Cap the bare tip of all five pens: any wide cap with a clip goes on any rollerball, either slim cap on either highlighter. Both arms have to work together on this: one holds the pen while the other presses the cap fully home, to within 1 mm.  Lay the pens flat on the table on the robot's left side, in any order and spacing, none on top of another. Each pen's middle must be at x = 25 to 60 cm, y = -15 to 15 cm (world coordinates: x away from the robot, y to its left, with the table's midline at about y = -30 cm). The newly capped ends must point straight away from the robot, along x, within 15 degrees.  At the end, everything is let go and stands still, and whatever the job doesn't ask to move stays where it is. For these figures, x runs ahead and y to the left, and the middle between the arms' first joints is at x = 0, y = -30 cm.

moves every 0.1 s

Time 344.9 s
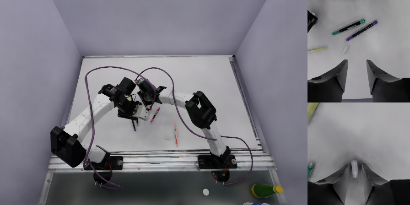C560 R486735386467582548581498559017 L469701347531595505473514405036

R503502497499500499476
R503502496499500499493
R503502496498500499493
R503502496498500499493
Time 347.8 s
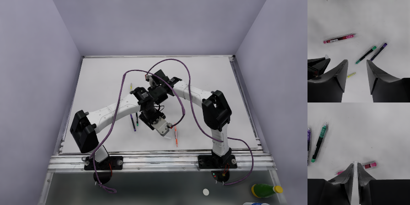C560 R497721376455586524577524560009 L496703340521598495430512429036

R504457496497491520493 L525504492502518504500
R507455497496491522493 L528508489501520505500
R507455496496490524493 L528510489501521506500
R505460497498490521493 L525507493502518505500
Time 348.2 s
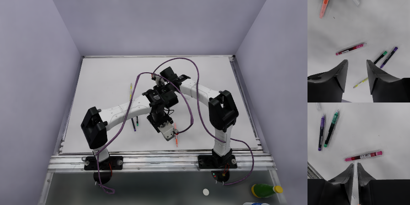C560 R502717372442581510570542558009 L506705338517598493419510443036

R509462496497490522493 L529511490502520505500
R509463495497489524493 L528513488501521506500
R507465495499490522493 L525509491501519505500
R509467495499490522493 L527514490501520506500
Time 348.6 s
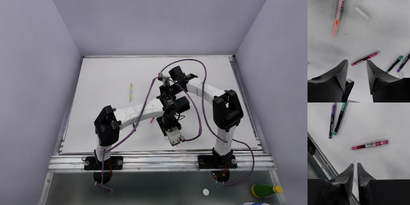C560 R508714368431572496560560552009 L518710335511599492408507461036

R507468496500490522493 L524516489501521506500
R506469496501490521493 L523514491502519506500
R503471500503492518493 L521514490501518506500
R500472503506494515493 L517512492501516505500
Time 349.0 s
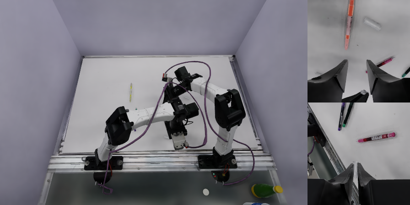C560 R511712365424563487551571549009 L527715333507599492403505477036

R497474504508495513493 L513509493501514505500
R497477506508496511493 L509508493501512504500
R498477508509497510493 L506507493500511505500
R498476510510497510493 L504505494500509504500
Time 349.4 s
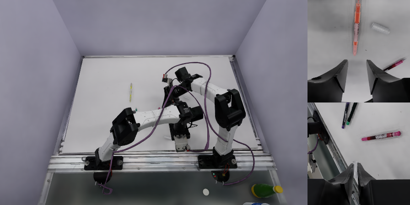C560 R511711364422561485548574548009 L532718332504600493401503487036

R498477510510497509493 L502503496500507504500
R498477510510497509493 L500503495500506504500
R497479510510498508493 L501503495500506504500
R497482509508498506493 L502504494500507504500
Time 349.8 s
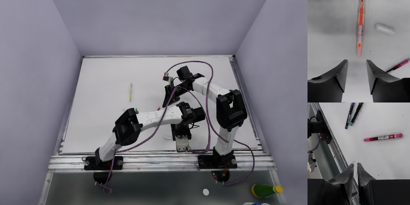C560 R512708364419557486543574552009 L534720332503600493400503491036

R496488508507499504493 L502505494500507504500
R496494507504500502493 L498504494500506504500
R497498506 L496501495499504504500
R498498505 L495499496499503504500
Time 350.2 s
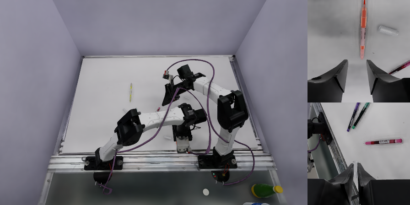C560 R511706366418555487540573555009 L535721331502600493400502494036

R499499503 L495499496499503503500
L494500496499502503500
R500502500 L494501496499502504500
R500502499 L494501496499502503500
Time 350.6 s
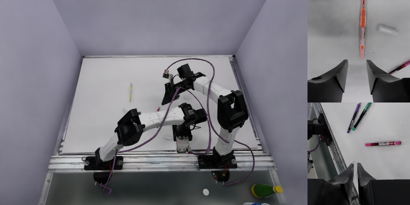C560 R511705366417555488540572556009 L535721331501600493400501495036

R501502499 L495500497500502503500
R501502499 L498500498
R501503499
R501502500
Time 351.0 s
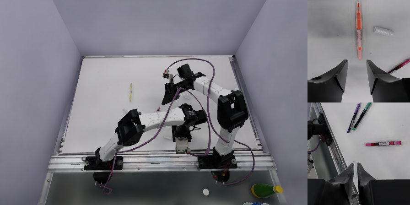C560 R511705366417555488540573556009 L534721330499600492400499497036

R501503499
R501502500
R501502500
R501503500
R501502500
R501502500
R501502500
R501502500
R500502500
R500502499
R500502499
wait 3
L500507500
L499515500
